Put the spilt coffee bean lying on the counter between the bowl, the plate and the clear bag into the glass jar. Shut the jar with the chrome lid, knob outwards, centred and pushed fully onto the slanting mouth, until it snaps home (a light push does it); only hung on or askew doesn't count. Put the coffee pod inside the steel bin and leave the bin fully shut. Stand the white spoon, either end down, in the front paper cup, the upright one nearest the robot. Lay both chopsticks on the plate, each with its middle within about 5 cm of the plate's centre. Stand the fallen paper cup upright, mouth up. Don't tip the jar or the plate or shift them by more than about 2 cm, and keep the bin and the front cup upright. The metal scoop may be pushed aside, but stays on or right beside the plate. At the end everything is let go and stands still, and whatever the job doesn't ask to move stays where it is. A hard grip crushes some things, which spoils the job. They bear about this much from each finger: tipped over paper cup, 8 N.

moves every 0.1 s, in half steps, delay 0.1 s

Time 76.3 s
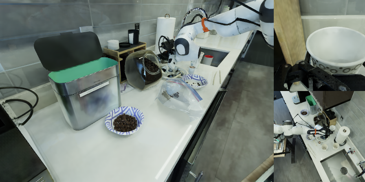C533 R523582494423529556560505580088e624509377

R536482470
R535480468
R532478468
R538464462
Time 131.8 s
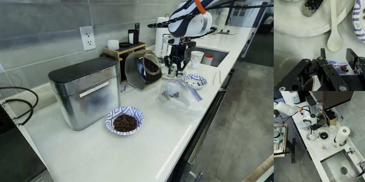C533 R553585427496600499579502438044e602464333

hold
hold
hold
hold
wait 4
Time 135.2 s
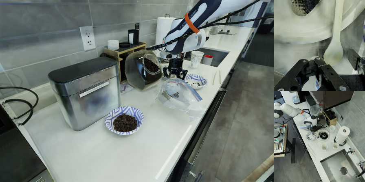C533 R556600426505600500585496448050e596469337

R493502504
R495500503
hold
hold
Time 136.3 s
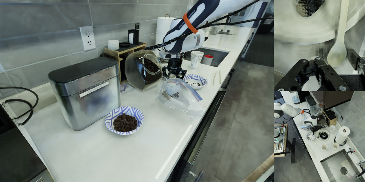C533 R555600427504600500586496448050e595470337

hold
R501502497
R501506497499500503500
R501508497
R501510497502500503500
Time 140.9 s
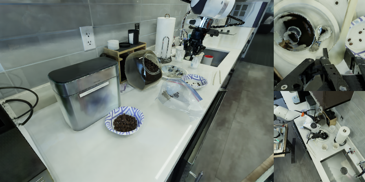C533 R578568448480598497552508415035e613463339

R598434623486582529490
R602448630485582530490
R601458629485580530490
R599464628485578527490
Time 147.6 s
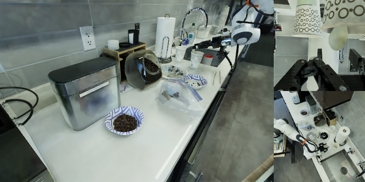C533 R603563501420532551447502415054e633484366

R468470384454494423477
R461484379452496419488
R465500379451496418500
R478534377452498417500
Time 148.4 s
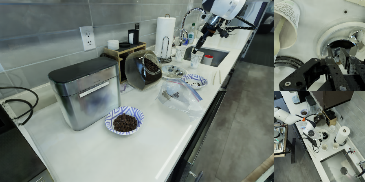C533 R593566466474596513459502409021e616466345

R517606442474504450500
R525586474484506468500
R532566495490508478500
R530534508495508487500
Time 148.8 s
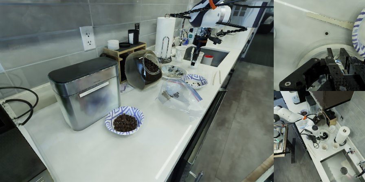C533 R591581455495600501462499408021e609468345

R526512513498508489500
R519500517499508491500
R516496516500508493500
R513498515500508493500
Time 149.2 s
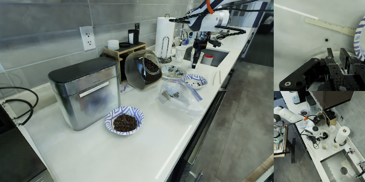C533 R592584454497600499461498408021e608470346

R513498515500508493500
R511498515500506493500
R507500512499504494500
R504502507
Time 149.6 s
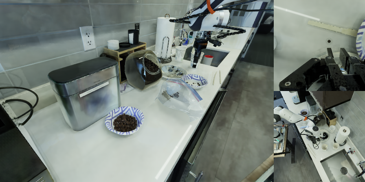C533 R594583456499600500458500409021e608470347

R501504502
hold
hold
hold
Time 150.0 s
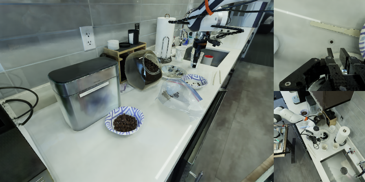C533 R594584456501600500458500409021e607471348

R501496497
R501498497
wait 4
R498508497
R498516497
R500538496
R500562496
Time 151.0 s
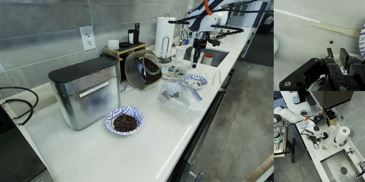C533 R594584456501600499458499409021e606471348

R499570498
R497572502
R496560505505500504500
R495548507504500507500
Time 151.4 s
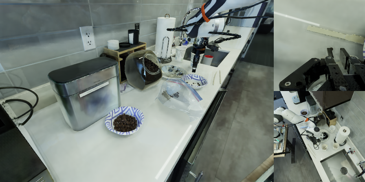C533 R595593455504600498458499409021e605474350

R493534508505500509500
R493526508505500509500
R492520507505500509500
R494520506505498509500
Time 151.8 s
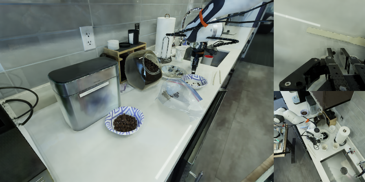C533 R595597455504600498458500409021e604476351

R493522504503498510500
R493522504502498508500
R494522506502498508500
R494522506504498507500
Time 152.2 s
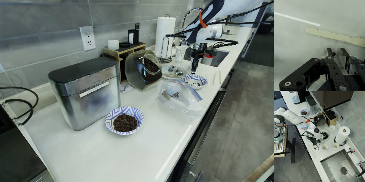C533 R595598455504600498457500410021e604476352

R493520508505498509500
R493518508505498509500
R494516506504498507500
R494512506502498508500
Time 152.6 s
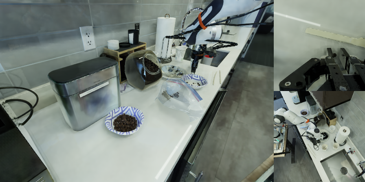C533 R595600455504600498457500410021e603477352

R494512506502498508500
R494512506502498508500
R494512506502498508500
R496512505504498507500
R497510502
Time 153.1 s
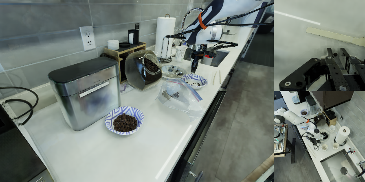C533 R595600456502600499458500409021e604477353

R497510499
R496510498
R498510497
R499510494
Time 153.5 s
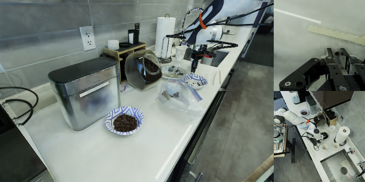C533 R594600457501600500458500409021e604477353

R499510494
R499510494
R499510494499500503479
R499510494499500503479
R499510494498500501483
R497510490498500501493
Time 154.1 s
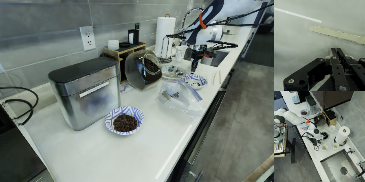C533 R595600457500600501458501409006e604477353

R497510490498500501494
R497510490498500501494
R497510490
R497510490
R497510490
R497510490
R497510490
R497510490
R497510490
R497510490
R497510490
R497510490
R497510490
R497510490
R497510490
R497510490
R497510490
R497510490
R497510490
R497504490
R498498492
R499484494
R498468497
R484428488499502503494
R472390479503506505494
R452354465505510509494
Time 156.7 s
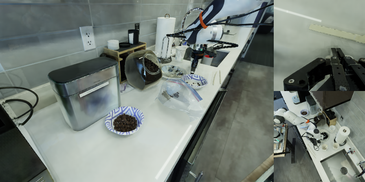C533 R594598457499600501458501409006e605476352

R441334446506514510494
R424342419508518514494
R411360397512524516494
R397388381514526520494
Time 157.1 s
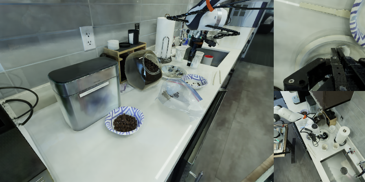C533 R582579454492599507453502412006e609466342

R391408374516528521494
R388422368517528522494
R386426369518530524494
R385428372517530525494
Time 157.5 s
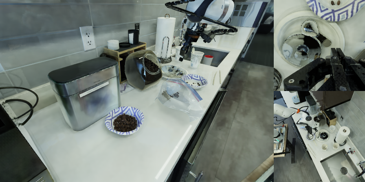C533 R562566439482597517442504418006e615457328

R384426375518530527494
R385438384517528525494
R386452394517526525494
R395476413513522523494
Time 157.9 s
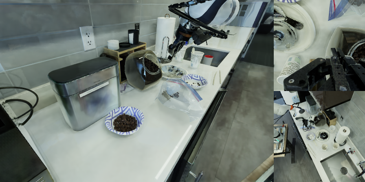C533 R542558422473592529432503427006e622452318

R404494433511520519494
R429502457507516512494
R449504476505514509494
R474502494503510505494
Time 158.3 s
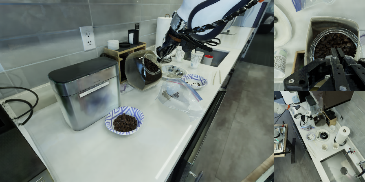C533 R527557411467587536426500433006e622451315

R489500504504508502494
R497496506503506501494
R499494505
R501494506
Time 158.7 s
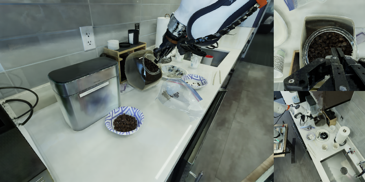C533 R524558410467586538425500434006e620452316

R501494506
R501494506
R500494504
R498494504
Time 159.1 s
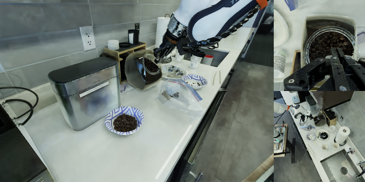C533 R524558410467586539424500435006e620452316

R497494502
R498496501
hold
hold
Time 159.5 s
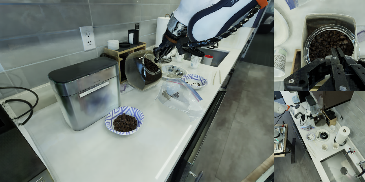C533 R524557411467586539423500436006e620452316

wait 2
R498506504
R493514508
R486530520
R477546532
R468558541
R461564548
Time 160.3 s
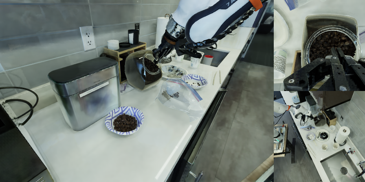C533 R523560412468586539423500436006e617453317

R465558543
R468548537
R479530528500498500514
R487516521501498502513
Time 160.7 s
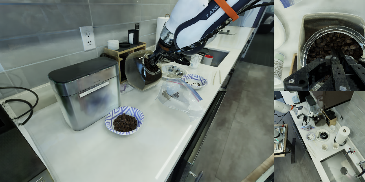C533 R520567416469587539423500437006e609456321

R492506514501498502512
R496504509
R498504508
R497506506
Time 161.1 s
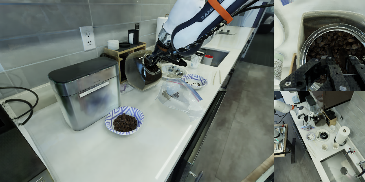C533 R518568418469587539423501437019e607457322

R497506506
R497506506
R498504504
hold
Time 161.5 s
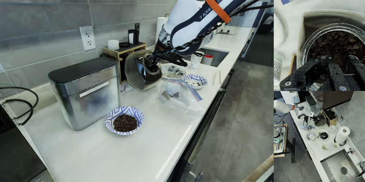C533 R518569418468586539423500436019e607457323

hold
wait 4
R505488493
R509476488
R522446474
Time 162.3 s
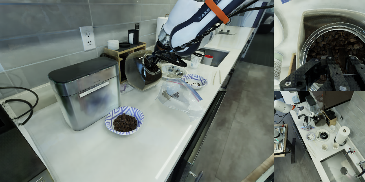C533 R518569419468586539423500436019e607457323

R534418460
R559408466494490490500
R581412472487482482500
R599444512480464465500
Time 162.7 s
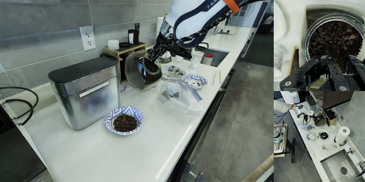C533 R519561418467586539424501435019e611455320

R606474548476452454500
R602500582474442446500
R592516604474438443500
R579532618474438443540
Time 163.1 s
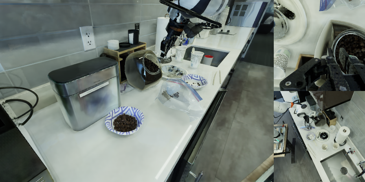C533 R536554424480596522445508417019e616454321

R569544629474440443540
R560556641477448448540
R556562650480456454534
R553566656483462459524
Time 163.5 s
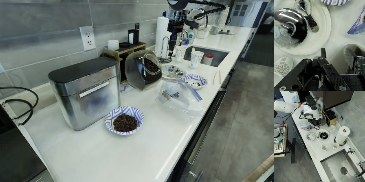C533 R549559440501600507474507404047e605463334

R551566657484464461514
R545568647486466464505
R540570638489470465500
R523556604497480474500
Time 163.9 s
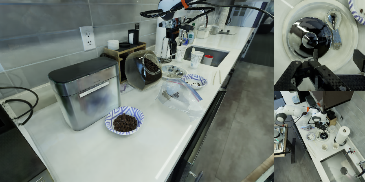C533 R558571459517599499494500400066e596482352

R505534580503488482500
R494498550506494487500
R498482524506498490500
R504476516506500490500
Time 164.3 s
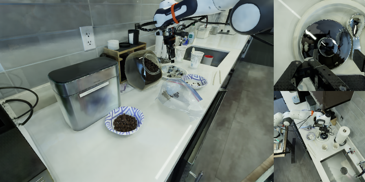C533 R559580468522597498501497400066e593498362

R513478511504502491500
R517482509504502491500
R518488508503502489500
R513492506502502492500
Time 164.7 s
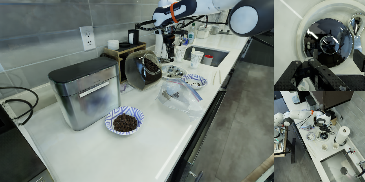C533 R558578470523597499502499400066e593500362

R506496503501504495500
hold
hold
hold
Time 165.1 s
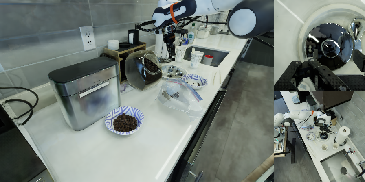C533 R560577470526596500502499400066e593501363

hold
hold
hold
hold
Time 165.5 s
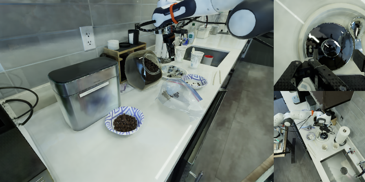C533 R560577470527596500501500400066e593501363

R502512499
R504524500
R507554500500502500500
R510580501
R508586502
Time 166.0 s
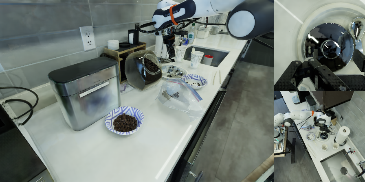C533 R560580470527596499500499400066e593502364

R506580503
R504556502
R501536502
R501518502504500502460
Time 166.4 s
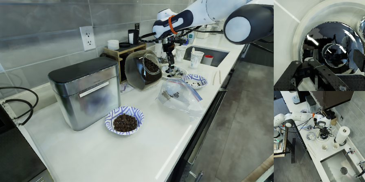C533 R561591470527596498499498400066e593506365

R500508500504500502460
R500504500504500502460
R500502500503500501460
R502502499503500501460
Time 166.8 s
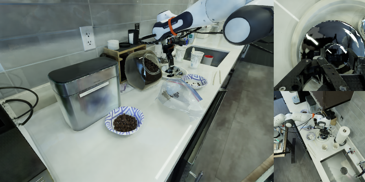C533 R561593470527596499499499400043e593506365

R502502499503500501460
R502502499503500501460
hold
hold
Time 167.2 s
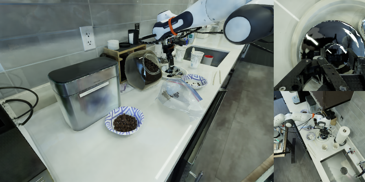C533 R561593470527596499499499400043e593505364

hold
hold
hold
hold
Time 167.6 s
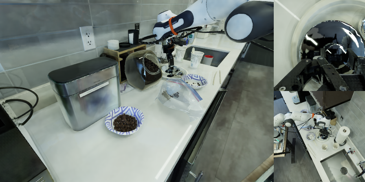C533 R561593470526596500499500400043e593504364

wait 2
R500494500
R500484500
R500460500
R500434500
R498406489499502503490
R495384480500504504490
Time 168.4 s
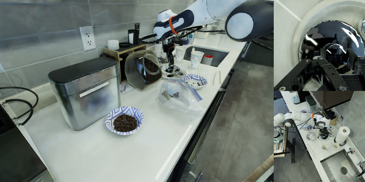C533 R561591471526596501499501400043e593502363

R491374448505518518490
R494398441503520517490
R489398412507530528490
R484398387509540541490
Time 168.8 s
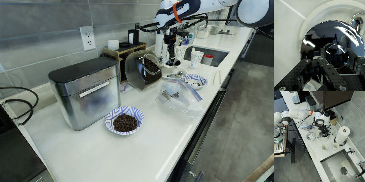C533 R560577469521598504492506401043e595491358

R477390363513546550490
R479382343513550555490
R487382328513552555490
R488400322511552556490
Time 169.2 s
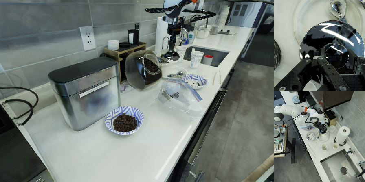C533 R554564461504599513472514405043e601473346

R486416323511552556490
R468430336512548553490
R450432349513546550490
R427444364512538541490
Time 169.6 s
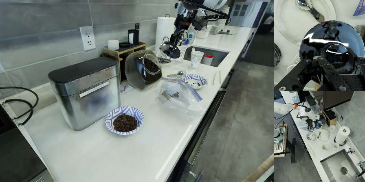C533 R549551440483596524445511418043e616455325

R411456376510530533490
R401472395509526527490
R397482416508522523490
R420486445505518518490
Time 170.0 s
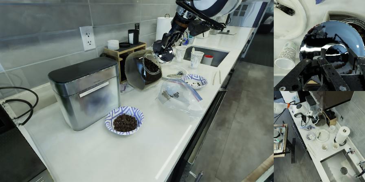C533 R533546418470589535429503430043e626451314

R440486468505514513490
R472482495502510508490
R489480513502508503490
R499480522
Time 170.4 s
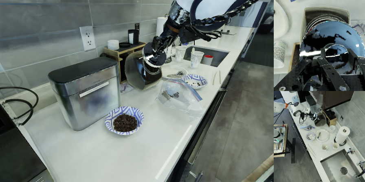C533 R523547409466586539425500434043e625450312

R501480522
R501480522
R501480522
R501480522
